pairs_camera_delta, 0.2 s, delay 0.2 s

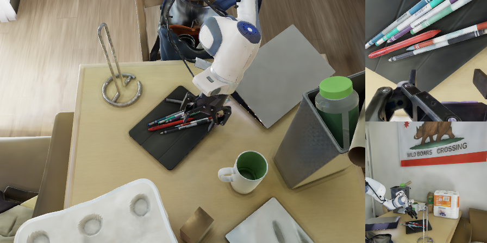R 45 11 1025, -34 68 65, 93 32 15, 78. Camera 974, 0 -46 -89

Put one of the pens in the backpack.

position x=+3 y=+12 z=-2 rotation rx=-0.8 ry=-3.8 rz=+0.5 grip=+1
